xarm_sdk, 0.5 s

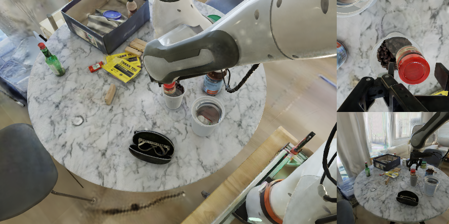R 508 -11 173, 2 1 -100, 43 90 1, 62. Camera 163 288 844, 34 -29 -89, -65 -76 0
arm.set_servo_cartesian([507.8, -10.7, 173.3, 179.3, 0.6, 154.4])
arm.set_gripper_position(601)

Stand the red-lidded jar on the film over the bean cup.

arm.set_servo_cartesian([473.8, -11.1, 231.1, 179.9, 0.0, 154.7])
arm.set_gripper_position(599)
